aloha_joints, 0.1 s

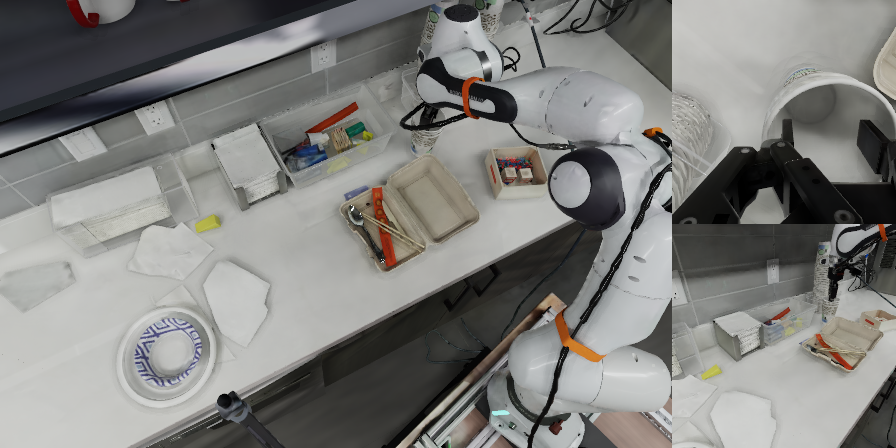R joints -51 35 32 -89 -20 119 -38, 625 -304 126, 1 0 -100, -38 92 0, 51. Camera 173 421 1119, 34 -30 -89, -65 -76 1
[-0.896, 0.609, 0.553, -1.553, -0.351, 2.077, -0.656, 0.58]

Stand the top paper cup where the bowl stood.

[-0.892, 0.608, 0.557, -1.519, -0.343, 2.036, -0.663, 0.58]
